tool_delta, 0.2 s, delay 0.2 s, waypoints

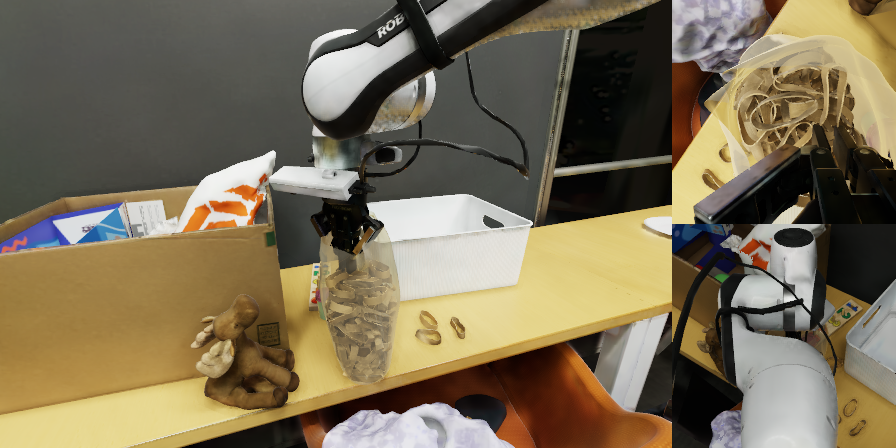R 9 254 508, 1 100 -1, -80 2 60, 11. Camera 427, -1 34 94, 100 4 0

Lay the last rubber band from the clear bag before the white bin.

R501502478500500500489
